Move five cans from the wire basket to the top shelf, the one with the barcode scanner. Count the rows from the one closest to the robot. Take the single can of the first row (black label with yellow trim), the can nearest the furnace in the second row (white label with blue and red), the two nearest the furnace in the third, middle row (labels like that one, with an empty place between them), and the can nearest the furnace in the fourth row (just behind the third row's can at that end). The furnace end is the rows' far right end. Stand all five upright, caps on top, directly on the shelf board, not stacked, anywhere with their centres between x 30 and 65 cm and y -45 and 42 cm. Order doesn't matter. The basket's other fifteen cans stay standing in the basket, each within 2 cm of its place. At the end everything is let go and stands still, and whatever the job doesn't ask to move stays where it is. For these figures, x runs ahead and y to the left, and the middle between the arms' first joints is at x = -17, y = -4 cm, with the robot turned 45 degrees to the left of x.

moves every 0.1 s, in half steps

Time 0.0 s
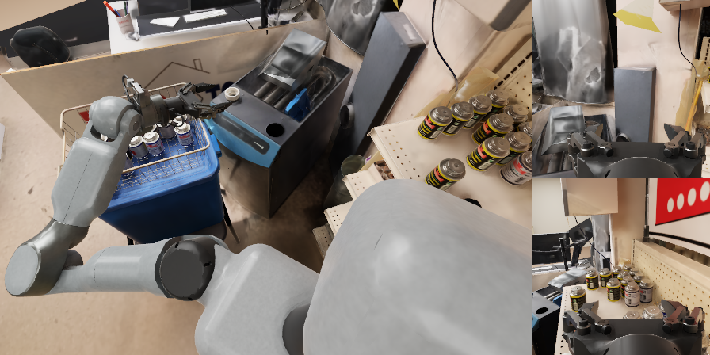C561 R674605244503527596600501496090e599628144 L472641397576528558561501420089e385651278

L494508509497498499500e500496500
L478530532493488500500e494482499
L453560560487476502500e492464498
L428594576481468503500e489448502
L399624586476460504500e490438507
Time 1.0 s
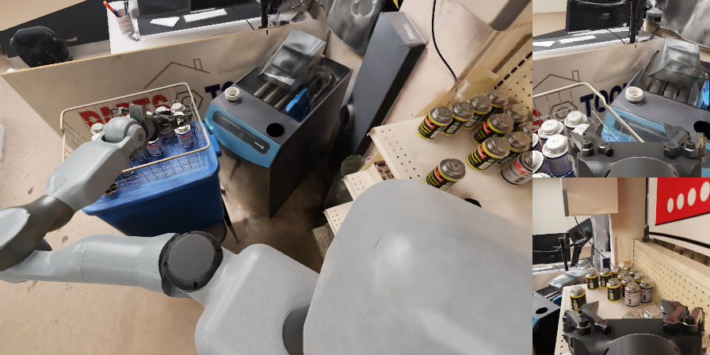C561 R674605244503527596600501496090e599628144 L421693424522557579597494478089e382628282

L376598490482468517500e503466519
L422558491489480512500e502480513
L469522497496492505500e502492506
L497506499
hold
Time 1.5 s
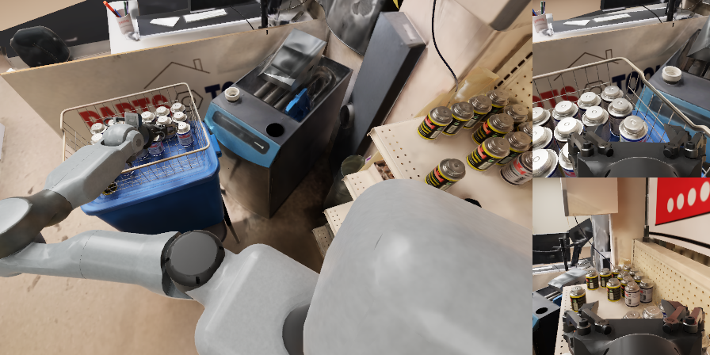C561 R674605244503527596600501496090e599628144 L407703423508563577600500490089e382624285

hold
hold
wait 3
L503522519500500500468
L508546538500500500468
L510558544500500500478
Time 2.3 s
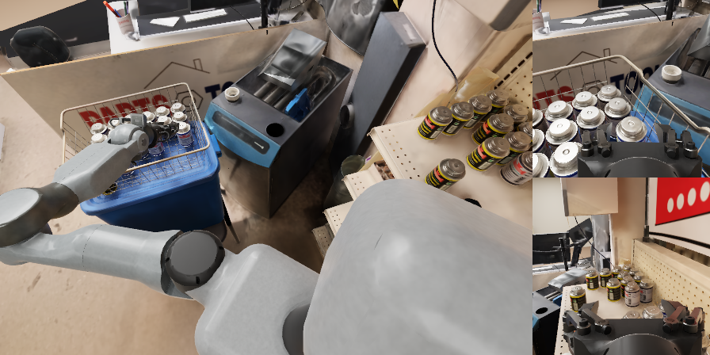C561 R674605244503527596600501496090e599628144 L409709428508563577599500490061e383625291

L499536527500498500494e504534528
L498538526e506534527
L501544538
L505554540
L499536527
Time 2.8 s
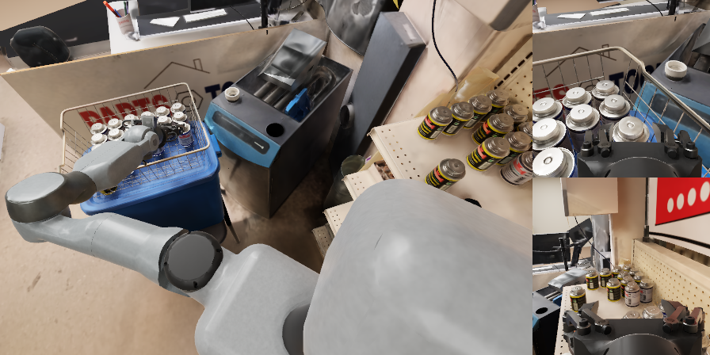C561 R674605244503527596600501496090e599628144 L411720436508563577600499490058e386630303

L496530519
L496532519
L500532519498498501500
L497524514
L498518511
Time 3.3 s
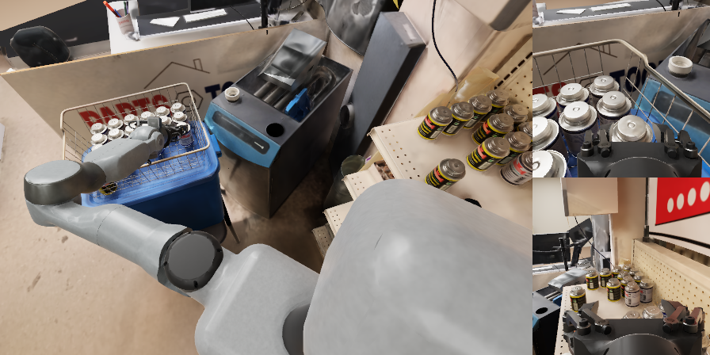C561 R674605244503527596600501496090e599628144 L411726441507563577600499491058e389630311

L498516508
L500514507
L498512508
L497512507
L500512507
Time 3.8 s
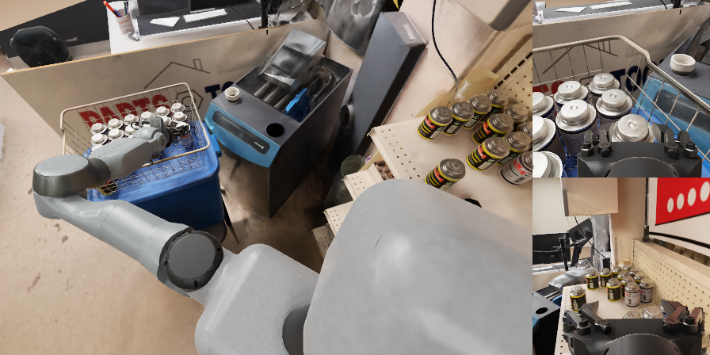C561 R674605244503527596600501496090e599628144 L411730443507563577600500491058e391631315

L499508503
L498504501
hold
hold
hold
hold
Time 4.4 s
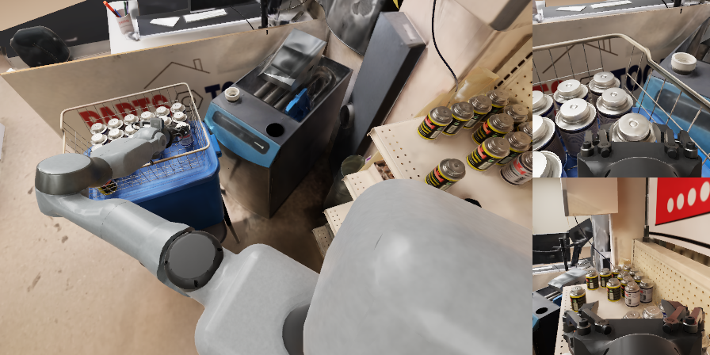C561 R674605244503527596600501496090e599628144 L411731443507563577600500491058e391631316

L500500500500500500472
L500500500500500500472
L500500500500500500481
L500500500500500500486
L500500500500500500486
L500500500500500500486
L501472502
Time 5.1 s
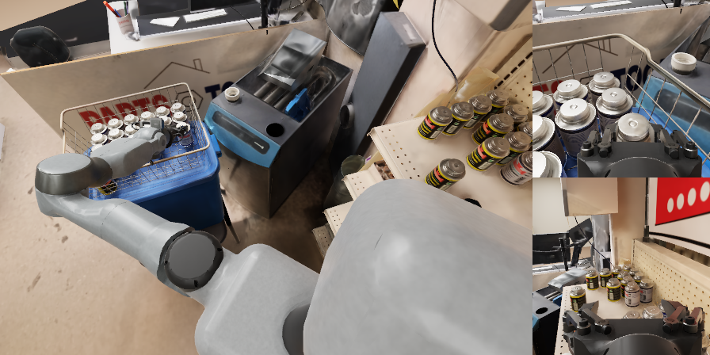C561 R674605244503527596600501496090e599628144 L411731443507564577600500491044e391631315

L503442501
L503404508
L507384514
L508376519
L504378521
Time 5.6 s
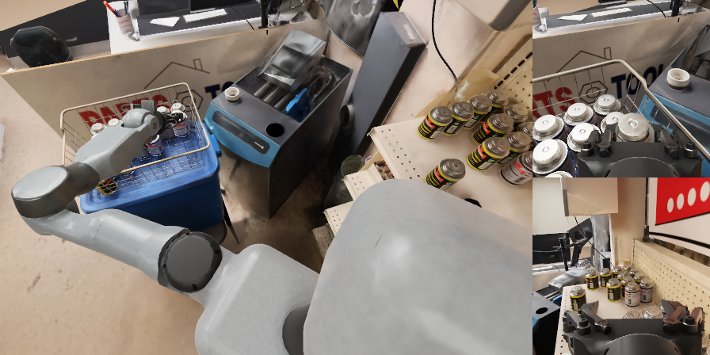C561 R674605244503527596600501496090e599628144 L411709443507565576600500491045e387631306

L510378519513500498490
L518378517522498500490
L530386513522500500490
L543386517522502500490
L528426513514502500490
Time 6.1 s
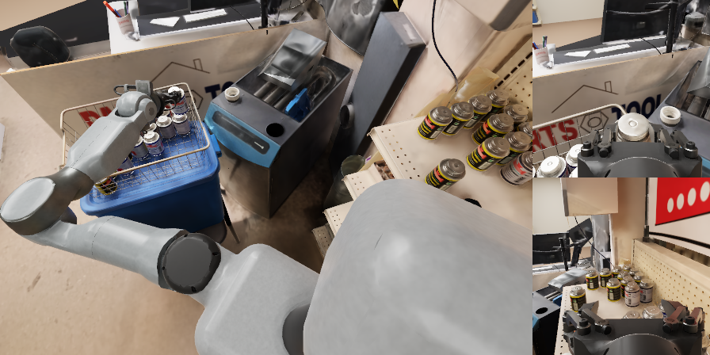C561 R674605244503527596600501496090e599628144 L416684447506554584600502492045e385633300

L511468505507500500490
L497492499
L498490501
L499488503
L499490503
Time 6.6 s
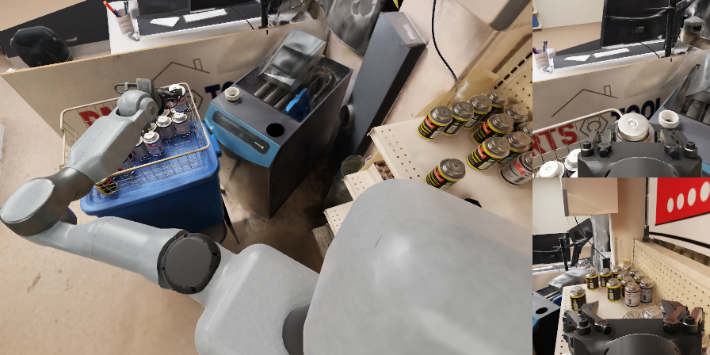C561 R674605244503527596600501496090e599628144 L417682447506553585600502492045e385633300

L499490503
L500494500
L500496500
hold
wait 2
L511496505499502498490e502500506
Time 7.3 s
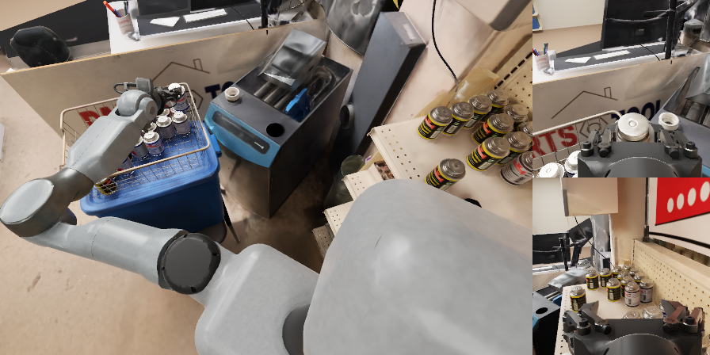C561 R674605244503527596600501496090e599628144 L417681448506552585600502492045e386633301

L543492515501508497490e507500522
L592484530501516494490e514498543
L642474541502524492490e524496566
L681462546501530490490e533492583
L714452541501534490490e547486596
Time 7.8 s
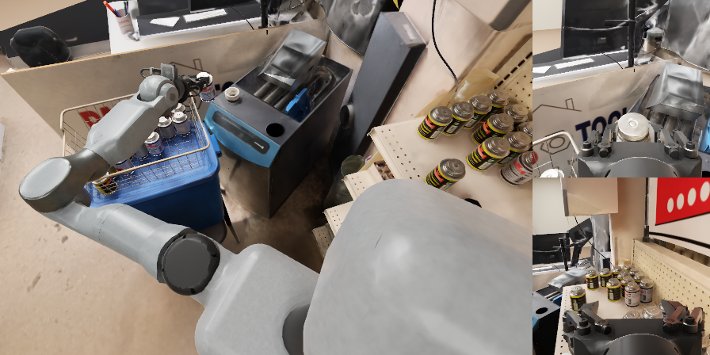C561 R674605244503527596600501496090e599628144 L450674456525550583596496474045e392631315

L745438530502538489490e559480605
L772426512502544489490e572472609
L790414489503548491490e587460610
L798404462504548492490e603450605
L802402431504550495490e614440597
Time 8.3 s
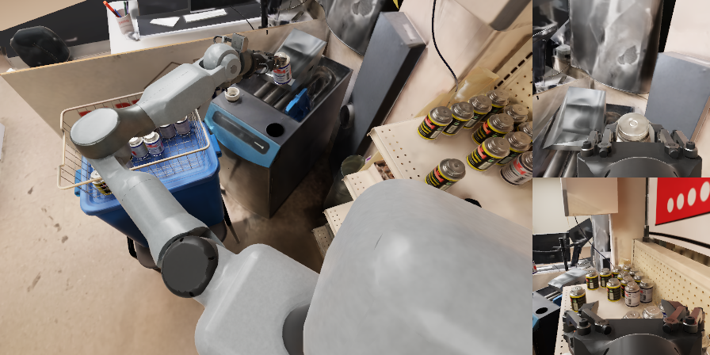C561 R674605244503527596600501496090e599628144 L515655455557544569580489441045e410624340

L799400401503552498490e627432584
L786404374504552499490e633426568
L766410348506552501490e638422550
L744422329506548506490e639420533
L719436317506546508490e640422516
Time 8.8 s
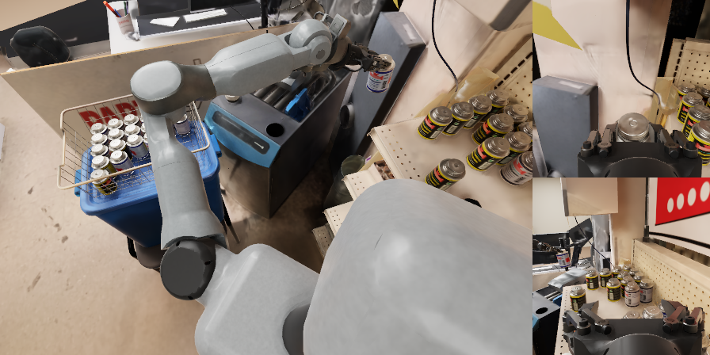C561 R674605244503527596600501496090e599628144 L594629414584542533540493409045e448603356

L694450307506544508490e634424500
L664466313507538510490e624430485
L636478322508534512490e613438476
L609490335507530510490e600446470
L585498360504524509490e583456469
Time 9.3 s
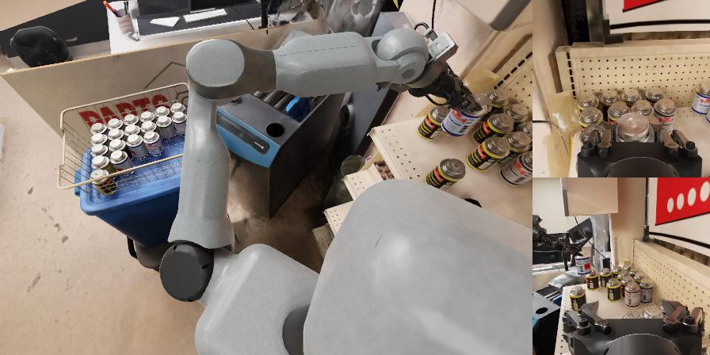C561 R674605244503527596600501496090e599628144 L631622366587548507508500400045e477587352

L562504390504518509490e567466470
L542504422504514507490e547476476
L521504460502508503490e526486485
L507502493e508496494
L502500506
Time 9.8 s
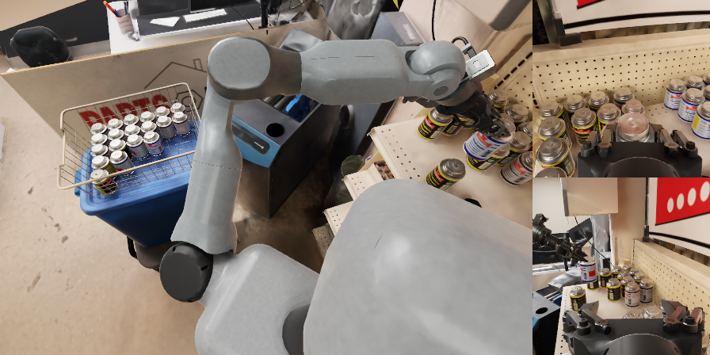C561 R674605244503527596600501496090e599628144 L639623350586552500498502400044e487582348

L502500506
L501500504
L501500504
L501500504
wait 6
L517520486
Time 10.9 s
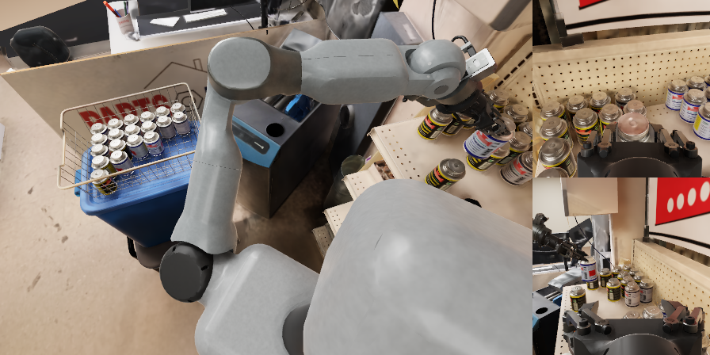C561 R674605244503527596600501496090e599628144 L639623351586552500499502400044e488582348

L536538471
L546550460
L530530476e531500489
L520534487e522502493
L522546490
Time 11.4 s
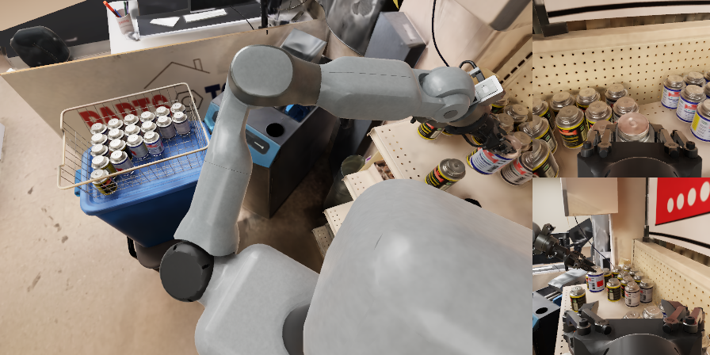C561 R674605244503527596600501496090e599628144 L648633345586551500499502400044e496585347

L525562479
L517548482
L508536490
L504532499
L502538496
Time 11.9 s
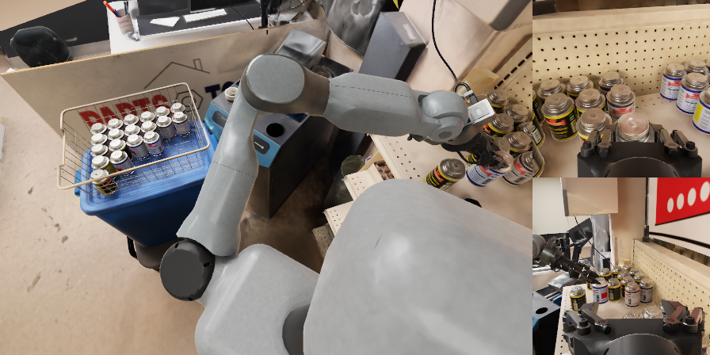C561 R674605244503527596600501496090e599628144 L651645342586552500499501400044e500590348

L504530495e504530514
L502522496e503530515
L499516496
L500512500
L502512499
